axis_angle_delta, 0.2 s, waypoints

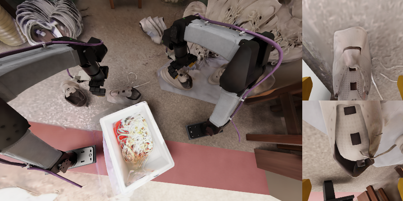R 338 -280 205, -14 -41 -90, 40 -86 33, 93. L 337 166 166, 1 1 -100, 98 -19 1, 93. Camera 52 11 669, 29 -15 -95, -20 -98 10

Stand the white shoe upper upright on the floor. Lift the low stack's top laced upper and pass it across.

right position: -0.7 -0.4 0.1; rotation: -0.54 0.84 0.00 2.8
left position: -0.3 -0.4 0.1; rotation: -0.15 0.83 0.53 1.9
